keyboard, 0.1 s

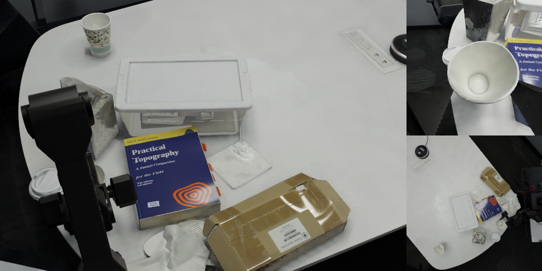R -245 842 612, -24 67 70, 94 0 33, 86. Camera 922, 0 73 68, 100 0 0

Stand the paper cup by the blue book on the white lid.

> f1 w1
